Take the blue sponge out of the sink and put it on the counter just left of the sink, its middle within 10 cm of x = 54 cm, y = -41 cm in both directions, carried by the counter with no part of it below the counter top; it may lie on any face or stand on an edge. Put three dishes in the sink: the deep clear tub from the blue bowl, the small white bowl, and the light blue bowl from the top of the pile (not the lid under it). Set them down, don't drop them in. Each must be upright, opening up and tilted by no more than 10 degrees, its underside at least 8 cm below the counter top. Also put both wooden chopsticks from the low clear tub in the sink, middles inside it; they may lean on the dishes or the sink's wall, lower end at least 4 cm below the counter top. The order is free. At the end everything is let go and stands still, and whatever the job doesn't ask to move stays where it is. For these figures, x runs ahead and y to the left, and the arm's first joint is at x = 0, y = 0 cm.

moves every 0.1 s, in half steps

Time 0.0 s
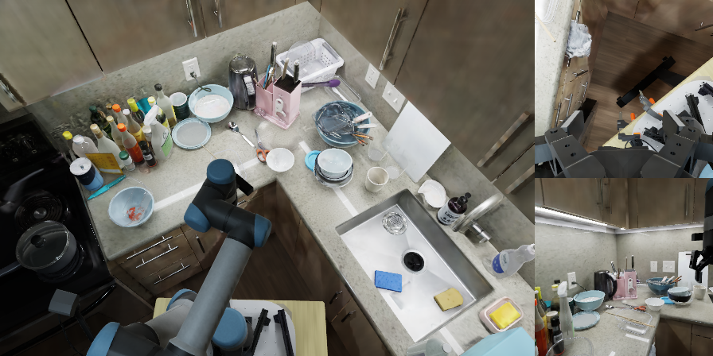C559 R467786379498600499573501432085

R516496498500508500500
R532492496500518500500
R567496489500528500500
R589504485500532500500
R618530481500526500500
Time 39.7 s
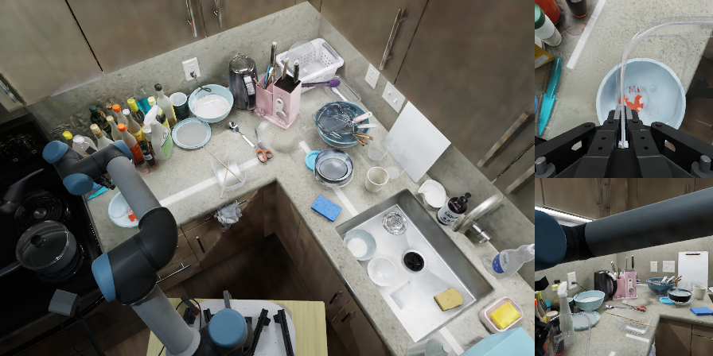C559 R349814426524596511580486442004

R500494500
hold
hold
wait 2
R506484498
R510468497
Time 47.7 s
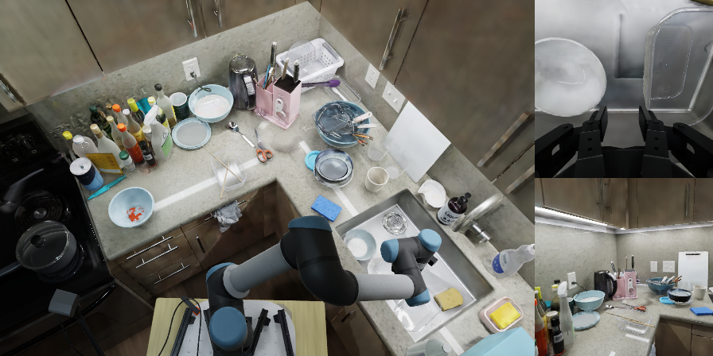C559 R628865346490596474558484420036

R390406580500504500500
R386418584502510499490
R381428588503516498490
R375444590504524499491
R372454592504528499500
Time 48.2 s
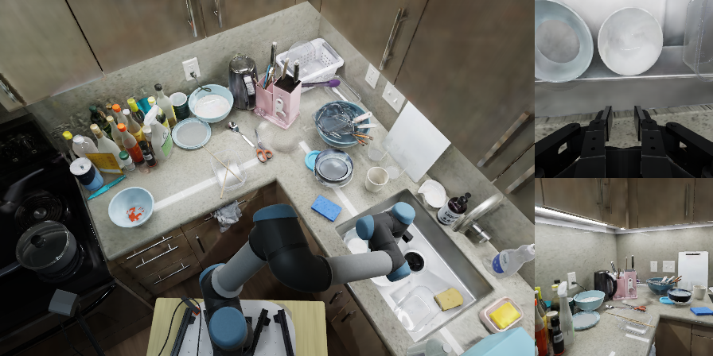C559 R602850366488597477548486414026

R370466593506532501500
R370470593504532499500
R370472593504534499500
R368472594504534499500
R368474594506536498500
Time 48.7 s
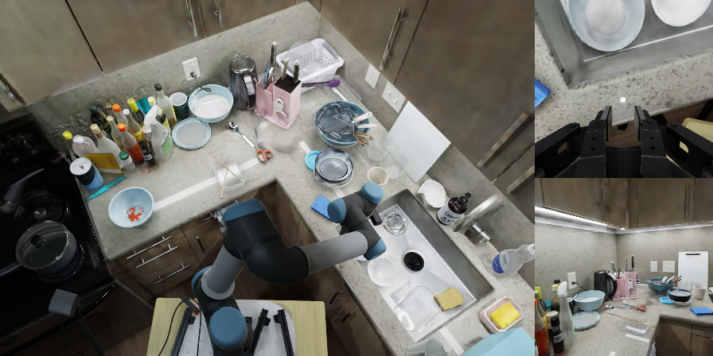C559 R573845387483597484524488404026

R368474594506534498500
R370474593506534498500
R370472593504534499500
R370474593504536499500
R368474594505534496500
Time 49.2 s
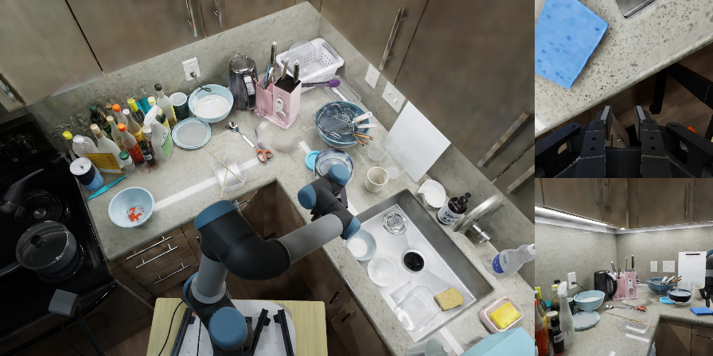C559 R544840408480598492497491400026

R370474593505534496500
R370474593505534496500
R370474593505536496500
R368474594505534496500
R370474593505534496500
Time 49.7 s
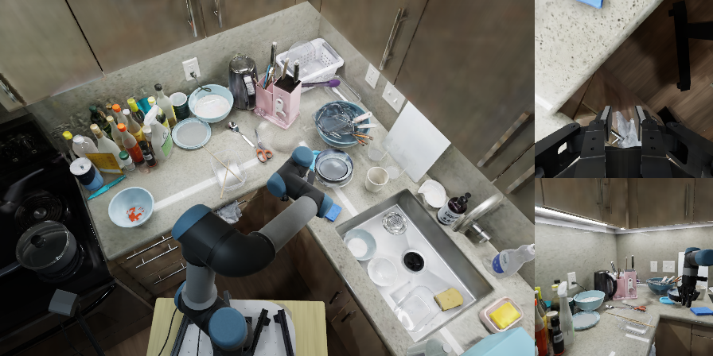C559 R515836429482598500471495405026

R371472595505534496500
R371474595505536496500
R371476595505534496500
R371478595503534498500
R371478595503532498500
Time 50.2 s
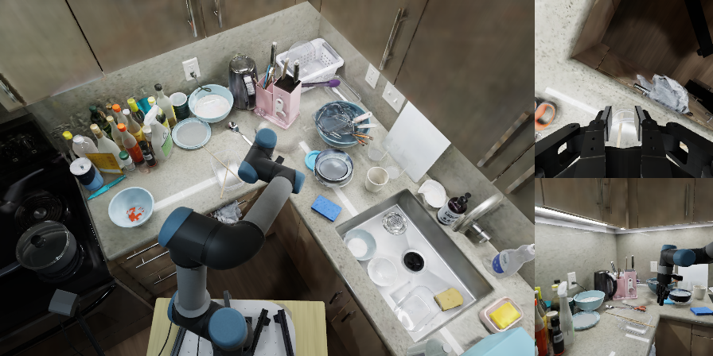C559 R486831450485599507446498416026

R372488596503528498500
R371500595502520496500
R376516591500512497500
R381524588
R407540570
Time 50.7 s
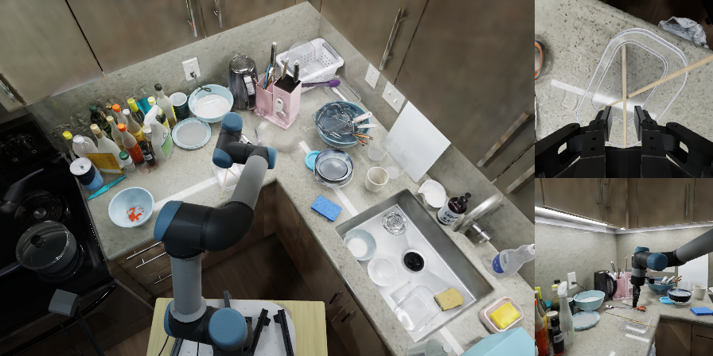C559 R458833470488599509436499423026

R430550553
R465548527
R481540514
R496520505
R498510504
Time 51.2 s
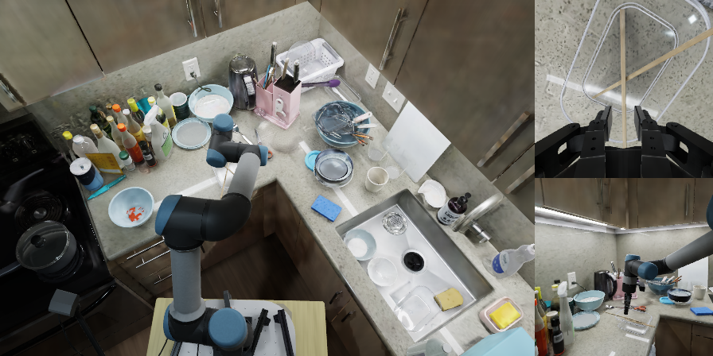C559 R451842475488599509436499423026

R500500500
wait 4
R498514501
R498530501500498500500
R496542501
R496542501
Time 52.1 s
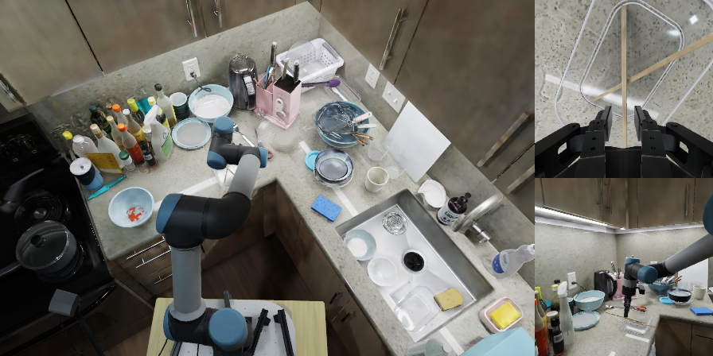C559 R450847476488599509437500422026

R496538501
R496534501
R497522500500498500474
R497510500500500500474
R499502498500500500475
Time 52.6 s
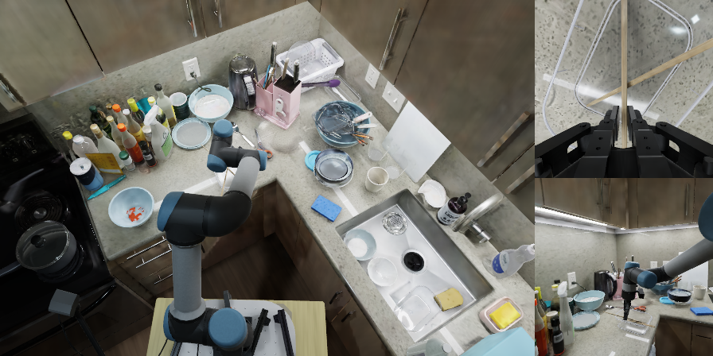C559 R450851476488599510437500422008

R500502497500500500490
R500484497500498500494
R500466497500500500494
R499434498500500500494
R500414500
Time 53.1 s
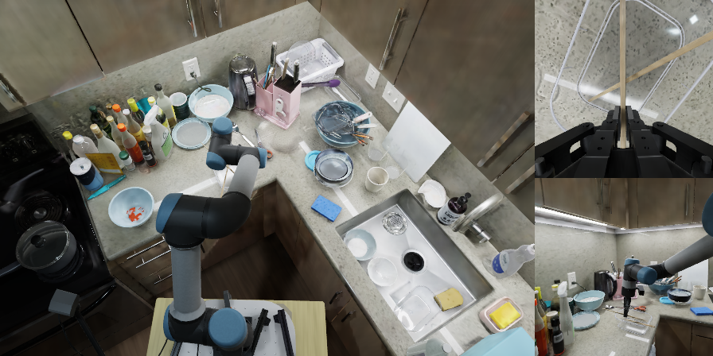C559 R450847476488599509437500422006

R501416502
R501430502
R501460502
R501478502
R502492499
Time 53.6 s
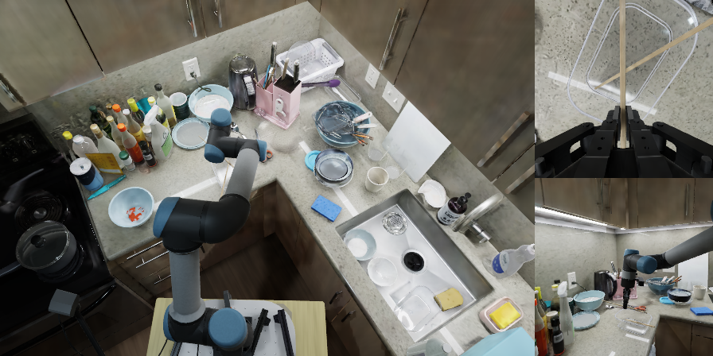C559 R450835476488599509438500422006

R502492499
R502492499
R501494502
R501496502
hold
hold
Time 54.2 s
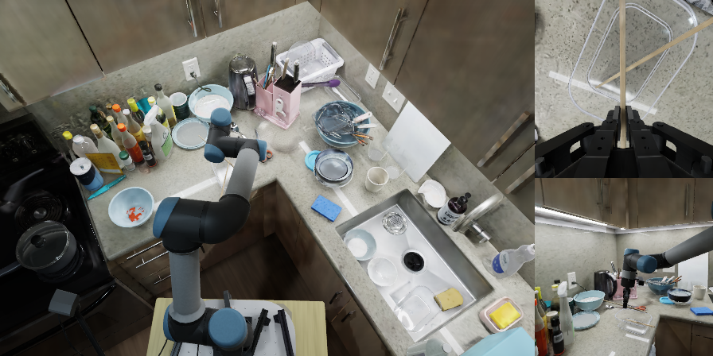C559 R450834476488599510438500422006

hold
R505484496
R509468496
R541456481
R568456471
R607468452
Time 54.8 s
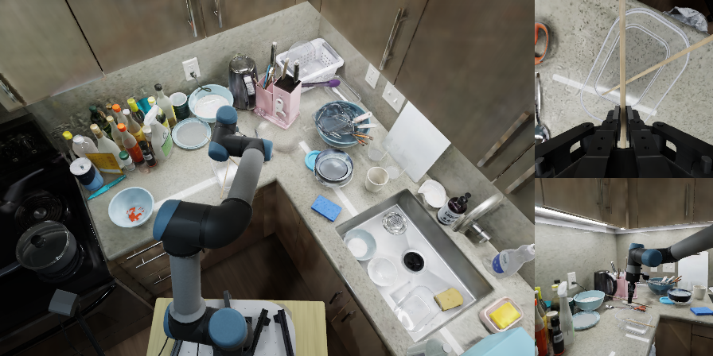C559 R458827472488599510438500422006

R622482443
R636506435498502501494
R637518436
R637528436
R639528435499502498494
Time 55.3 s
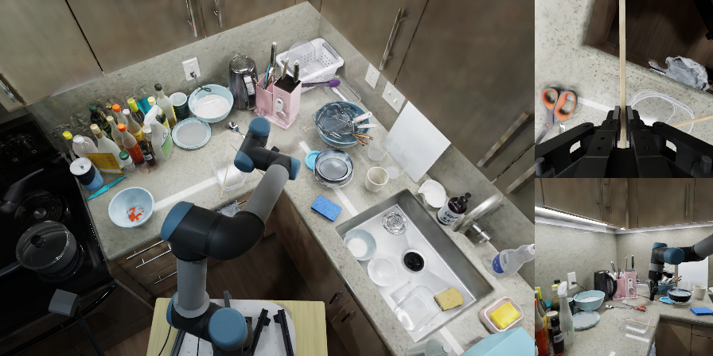C559 R488829458488599509437499422006

R639530435
R639528435
R637530436
R637528436500502500494
R637530436
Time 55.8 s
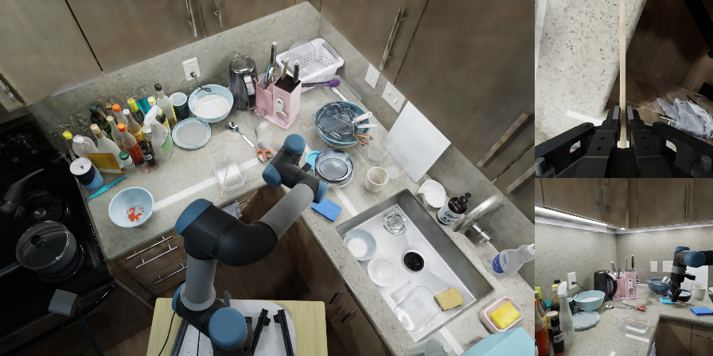C559 R520835444489599509436500423006

R639530435499504498494
R637534436
R637534436
R637536436
R639536435
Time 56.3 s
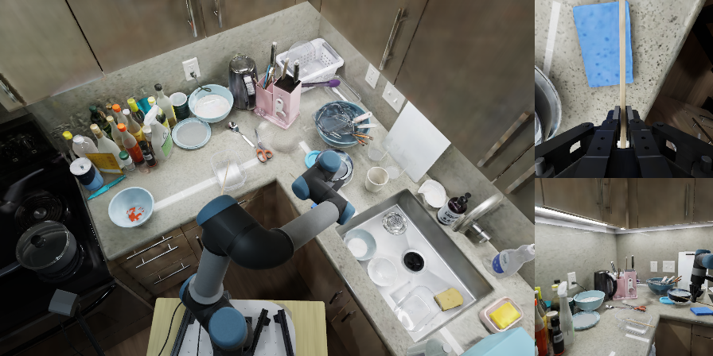C559 R550841429490599509435500424006

R640536437499502498494
R640534437
R640534437
R642536435500502500494
R641536434
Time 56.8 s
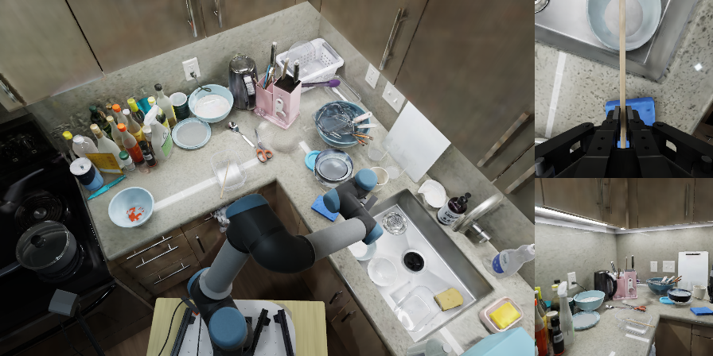C559 R582847415491599509434501425006

R639536435497504500494
R639536435
R639536435
R639538435
R637538436
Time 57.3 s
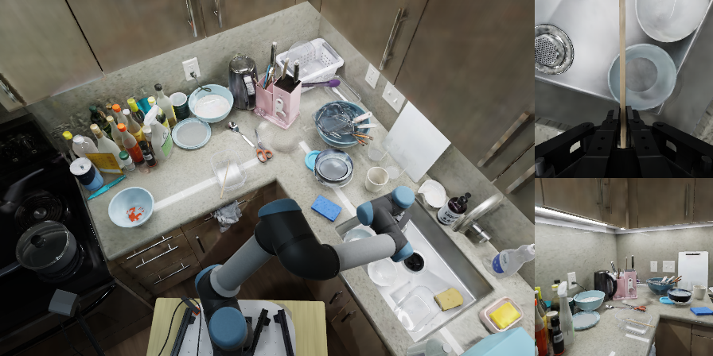C559 R613853400492599508433500426006

R633552437497506500494
R629564438495510496494
R601598451491520492494
R577622462487524490494
R537642479483530488494
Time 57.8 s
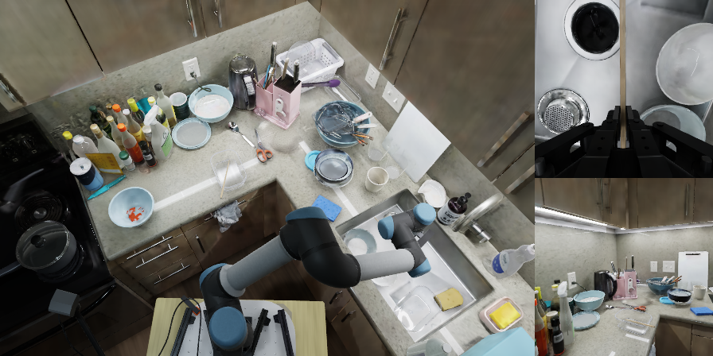C559 R637871389498600503424500435006

R519644488482532489494
R500626497484530489494
R499608498487524492494
R496576501492514496494
R496560501494508499494
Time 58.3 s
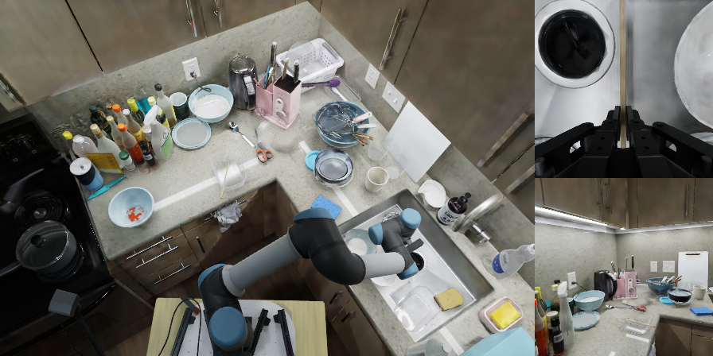C559 R639893388505600492414500450006

R496540501
R497536502
R497524502
R497516502
R497510502500500500518
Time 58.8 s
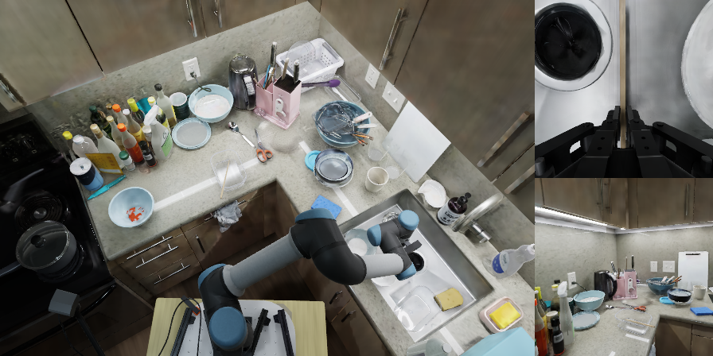C559 R639897388505600492413500451006

R497508502500500500518
R497508502500500500518
R496508501500500500508
R497506500
R497504500
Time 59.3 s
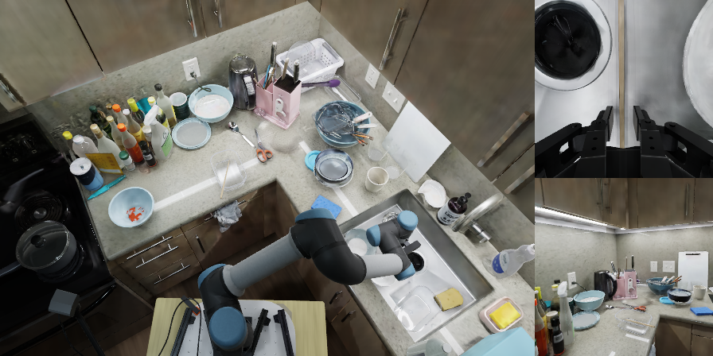C559 R638898388505600492413500451023

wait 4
R498484501
R498468504
R483432510498508501500
R472408516497516500500
R445382527496534498500
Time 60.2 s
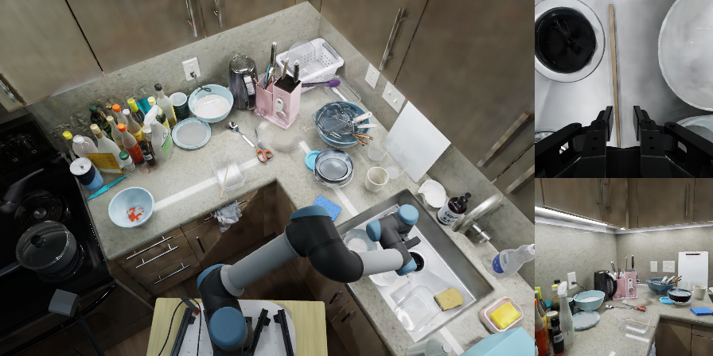C559 R634888390503599490410499456023

R427376533496546495500
R409372542495554496500
R406374541496552498500
R397386546496546498500
R389396546496540498500
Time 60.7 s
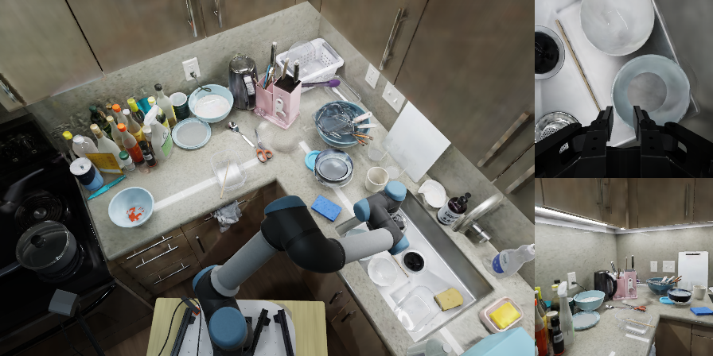C559 R613863399500599485400499493023

R379414552497528500500
R374422555499522498500
R368440557500512500500
R365448560499508498500
R362460559
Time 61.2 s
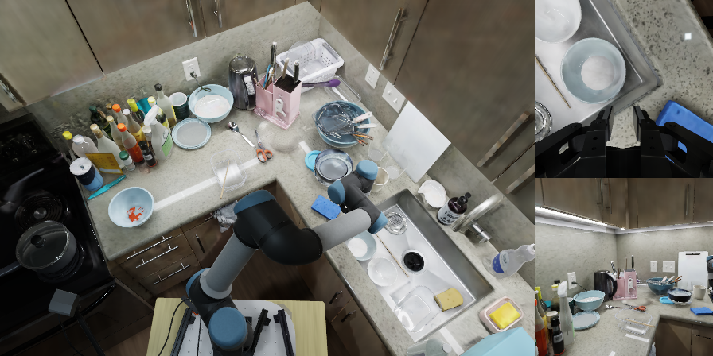C559 R584850411498599484400499506023

R359462559
R359464559
R359462559
R360462561
R361464558
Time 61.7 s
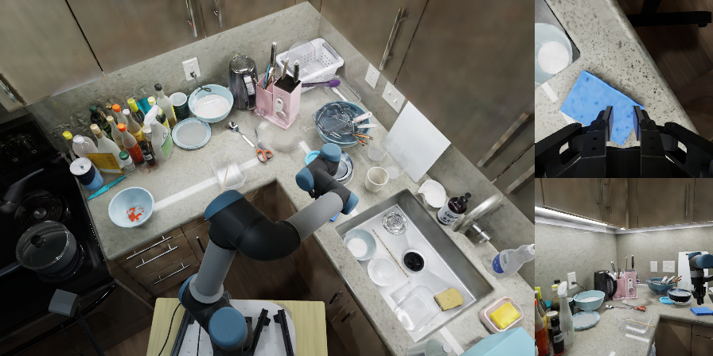C559 R553843425498599483400500507023

R361464558
R359466559
R359464559
R360464561
R362462559
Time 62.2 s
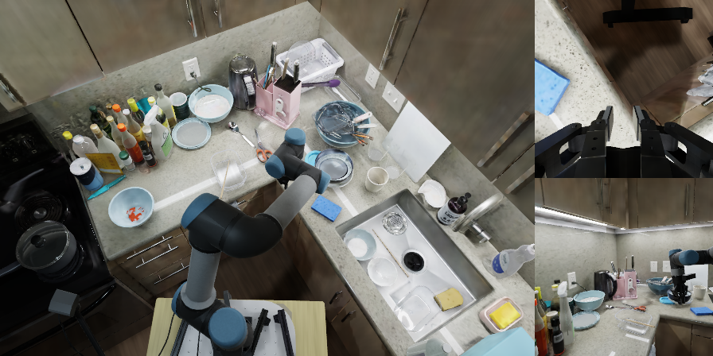C559 R521838438498599483400500507023

R361462562
R360462561
R360462561
R360466561
R360468561
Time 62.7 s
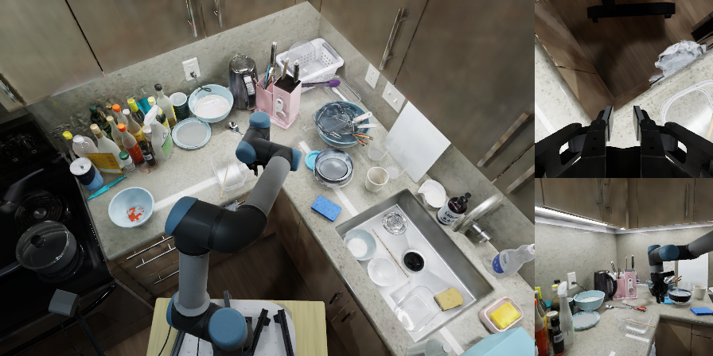C559 R490831451499599483400500507023

R360482561
R360496561
R368522557
R375536554
R409554536
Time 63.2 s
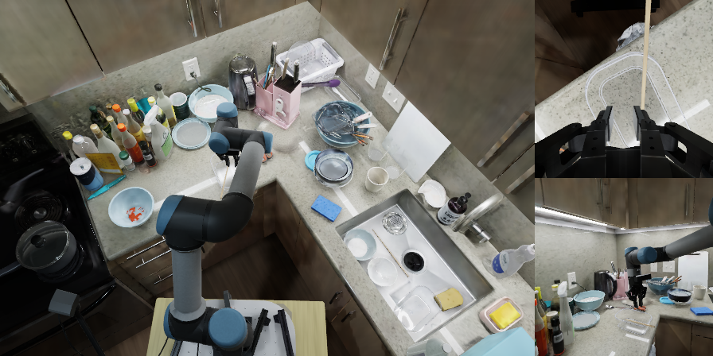C559 R461834464499599483400500507023

R435560524
R472552506
R486540501
R499520498
R498508501
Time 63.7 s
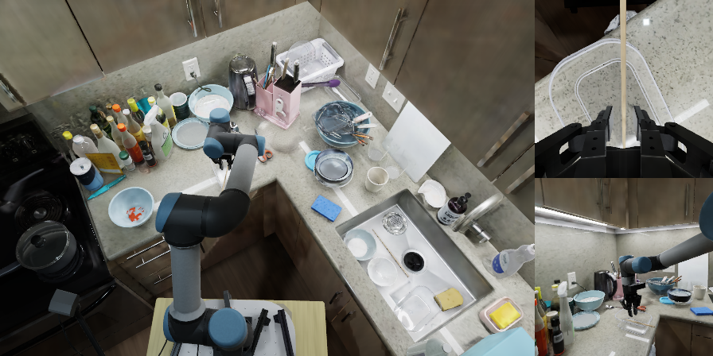C559 R455843465499599484400500507023

hold
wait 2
R498514497
R500530493
R498542491
R500542493
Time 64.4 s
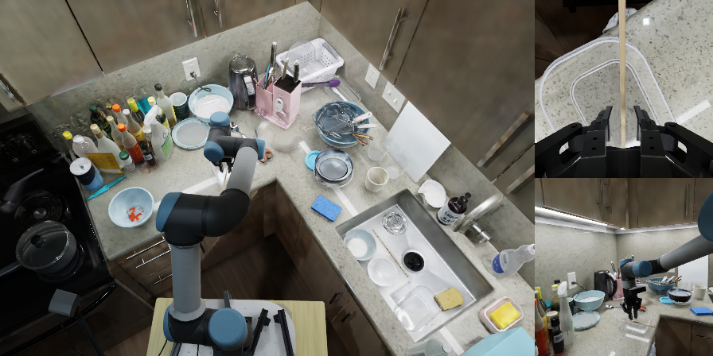C559 R455848464499599484400500507023

R500536493
R501532494
R500518497501500502476
R502508499501500502476
R502500499500500500477
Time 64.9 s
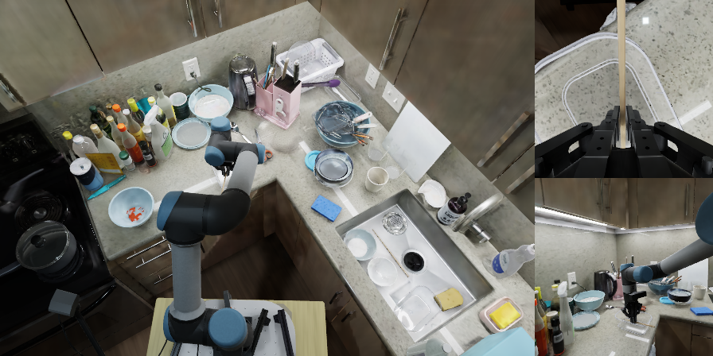C559 R454853463498599484400499507007

R502496499502500499492
R502480499502500499495
R502462499500500500495
R501430502500500500495
R501410502
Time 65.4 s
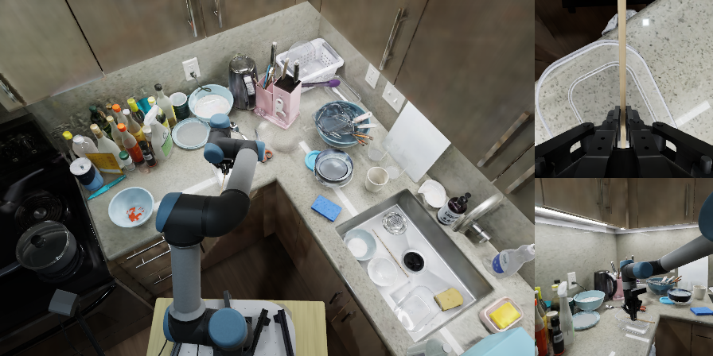C559 R454847463498599484400499506005

R501412502
R501428502
R501460502
R501476502
R501490502
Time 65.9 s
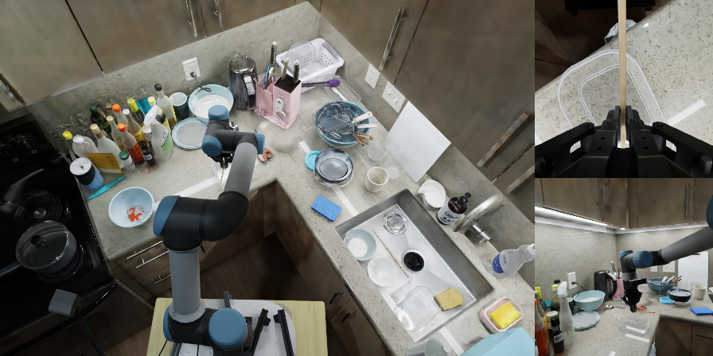C559 R454837463498599484400499506005

R501490502
R501490502
R501492502
R501494502
R503496500
hold
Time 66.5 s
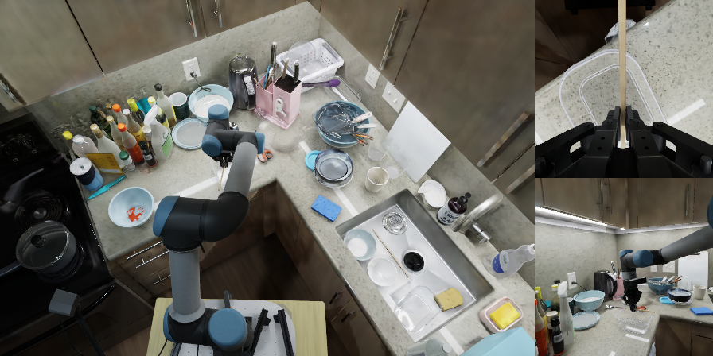C559 R454836463499599484400500506005

hold
hold
hold
R506484498
R512468496
R545456483
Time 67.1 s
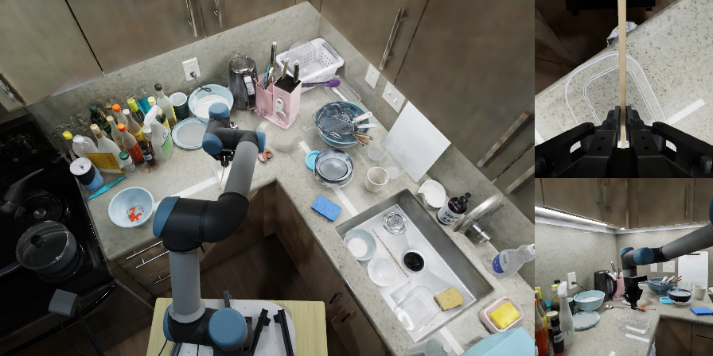C559 R456832463498599484400499506005

R576454475
R617468459502496499495
R637484452503494500495
R649508442504488499495
R649518442504488499495
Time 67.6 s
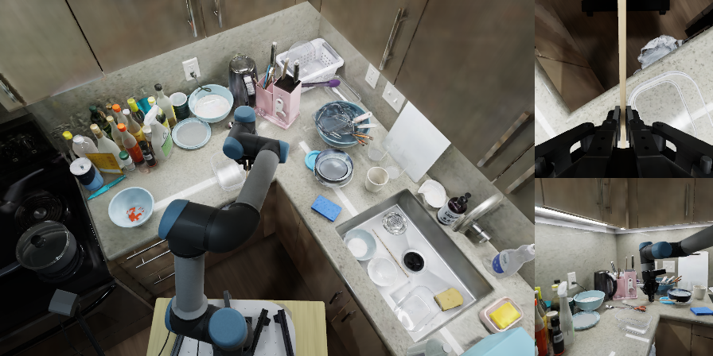C559 R483828453499599486400499502005

R649524442504484499495
R649524442506486501495
R649526442506486501495
R648526443506486501495
R648526443504486499495
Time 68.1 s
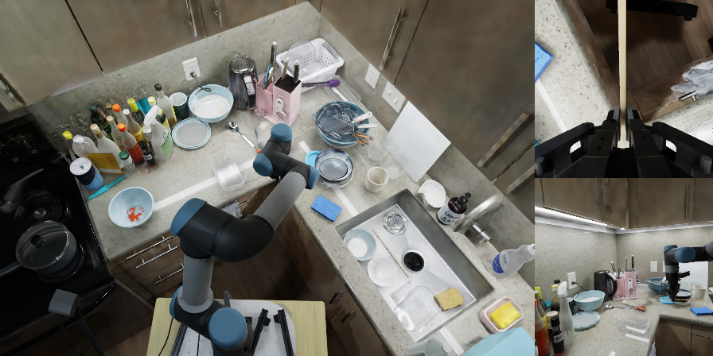C559 R517833440500600490400499491005

R649526442506484501495
R648526441506486501495
R649526442506486501495
R647530442506486501495
R647532442506484501495
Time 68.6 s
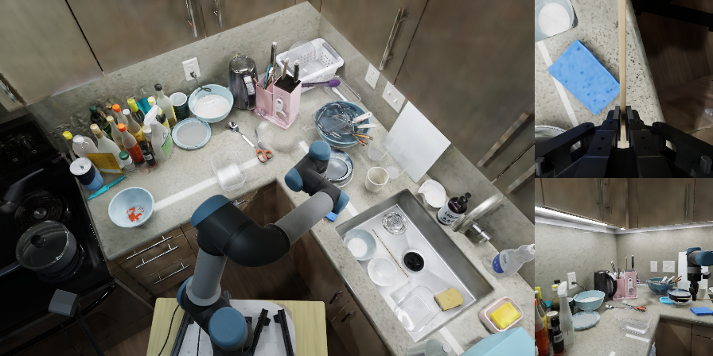C559 R550838428501600495402500479005

R647534442504484502495
R648534443504486502495
R648534443505486504495
R648532443505486504495
R648532443505486504495
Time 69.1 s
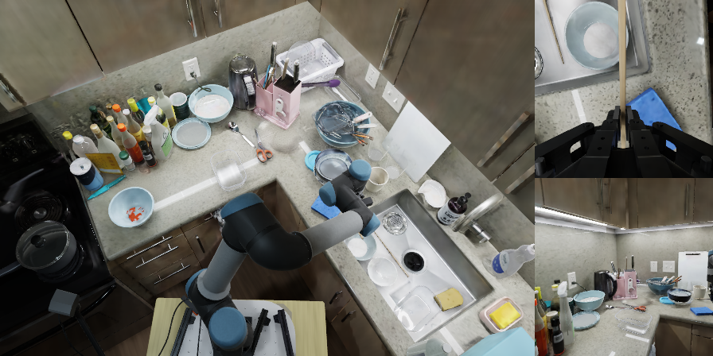C559 R584843415500600499405500468005

R649532445504486502495
R648532443505486504495
R648532443505484504495
R648534443505484504495
R646538445504484502495
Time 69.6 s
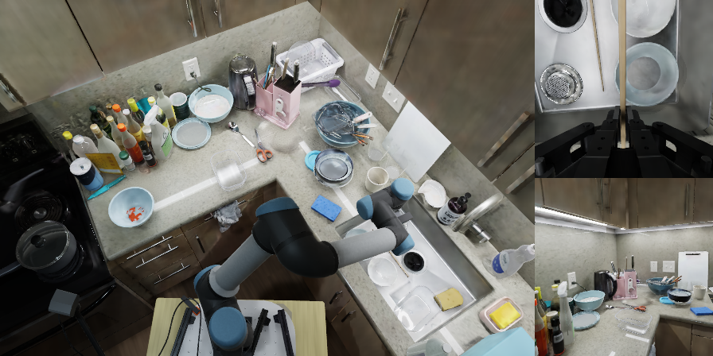C559 R617848402498600504410500457005

R638560451505486504495
R629580458505484504495
R597618479505484506495
R570642497504484505495
R534658515504488505495
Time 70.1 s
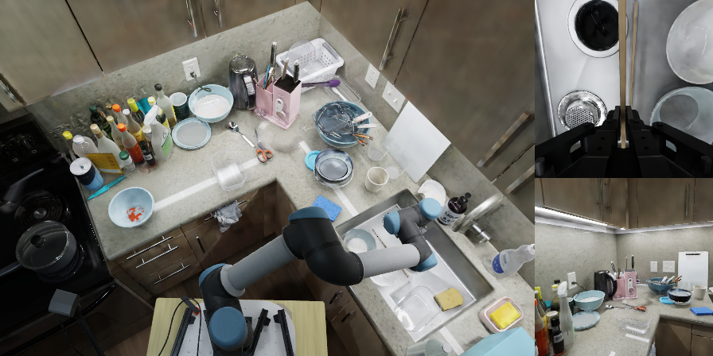C559 R641869396495600507415500447005

R518656521504490502495
R506634521502492503495
R504614519502492503495
R500580513502494503495
R497562510
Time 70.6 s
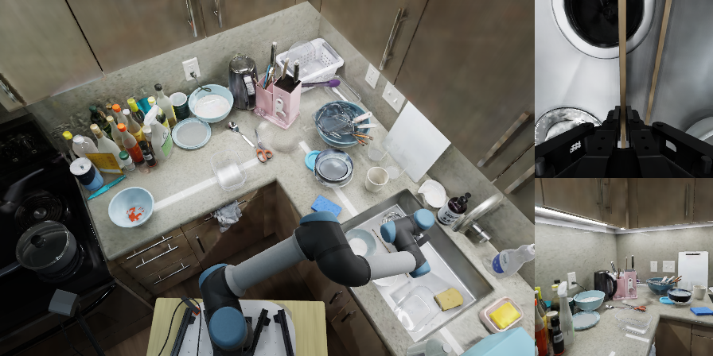C559 R643892399494599509418500442005

R496542505
R498538504
R497526502
R495518504
R495510504498500501519
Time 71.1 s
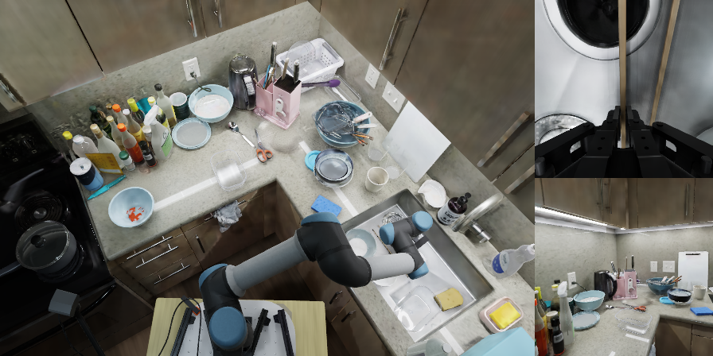C559 R643897400494599509419500442005

R495510504498500501519
R497510502498500501519
R494512502500500500508
R496508501
R496504501
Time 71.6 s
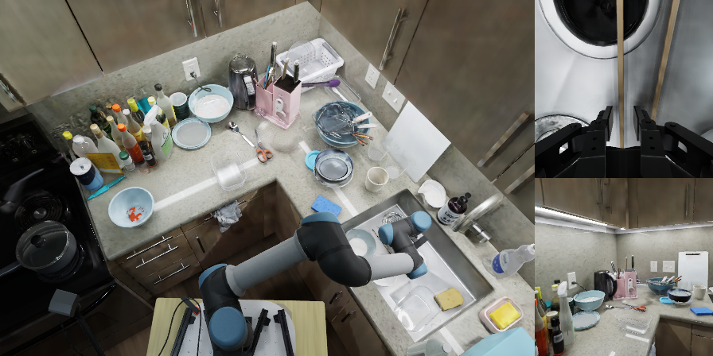C559 R643899400493599509419500442024

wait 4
R502486499
R503472498
R505438496
R506412495
R505378494
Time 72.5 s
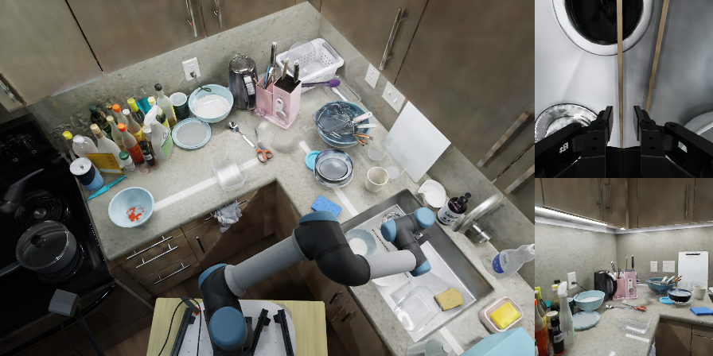C559 R643889400493599508419499442024

R504362495
R494350489498500497540
R486348485495500496540
R473360478492500493540
R465372477491500492540
